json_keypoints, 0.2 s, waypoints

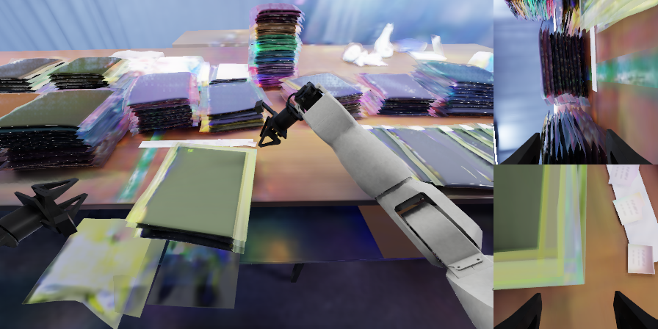R 744 6 89, 9 63 -77, 98 -18 -3, 54. L 495 500 119, 92 -34 -17, -16 5 -99, 49. Base. Head 0 44. Camera 158 56 513, 73 1 -68, 0 -100 -2
{"right": {"points": [733.1, -69.7, 181.7, 707.8, 12.9, 90.6, 780.7, -0.3, 88.4]}, "left": {"points": [384.3, 541.5, 139.4, 489.7, 502.0, 85.5, 500.8, 498.7, 153.2]}, "base": [0.0, 0.0, 0.000], "head": [0.000, 0.766]}

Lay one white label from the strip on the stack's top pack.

{"right": {"points": [733.2, -70.5, 181.8, 708.2, 12.1, 90.5, 781.2, -1.4, 88.5]}, "left": {"points": [384.7, 542.0, 139.8, 489.6, 501.5, 85.4, 501.1, 498.9, 154.0]}, "base": [10.4, 0.0, 0.000], "head": [0.000, 0.764]}
